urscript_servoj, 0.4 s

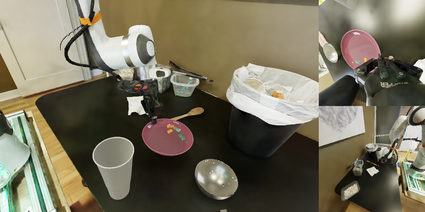R joints -2 25 -4 -136 -45 153 42, 462 -87 73, -6 -35 -94, 10 93 -35, 3. Camera 127 -486 497, 56 62 -56, 76 -65 5
servoj([-0.0403, 0.4363, -0.0661, -2.3740, -0.7941, 2.6636, 0.7325])
rq_move(245)

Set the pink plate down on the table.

servoj([-0.0308, 0.5067, -0.1223, -2.3720, -0.8358, 2.7230, 0.8616])
rq_move(254)
